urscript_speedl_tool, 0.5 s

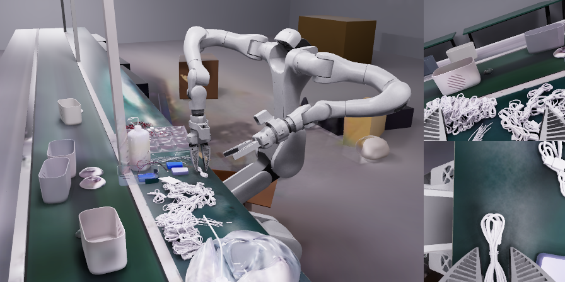R -49 793 1824, 5 99 -13, -94 0 -35, 34. L 70 619 1537, -87 36 -33, -23 30 93, 119. Camera 819, 0 34 94, 100 0 0

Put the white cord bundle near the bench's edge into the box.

speedl(in_tool([0.000, 0.000, 0.011, 0.00, 0.01, -0.01]), a=5) # right
rq_move(255) # right
speedl(in_tool([0.000, 0.000, 0.000, 0.00, 0.00, 0.00]), a=5) # left
rq_move(2) # left
